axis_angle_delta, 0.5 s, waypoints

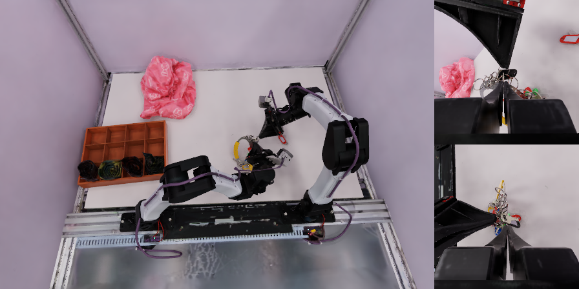R 290 -145 125, -11 85 -52, 94 -7 -32, 3. L 251 -126 113, 96 -27 -7, -24 -69 -68, 2. Camera -177 47 947, 47 -2 -89, -5 -100 0

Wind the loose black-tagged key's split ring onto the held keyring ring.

right position: 0.8 -0.1 -0.1; rotation: -0.29 -0.95 -0.10 3.8; gripper: 0.0
left position: 0.5 0.9 -1.5; rotation: 0.94 0.31 0.16 4.1; gripper: 0.0
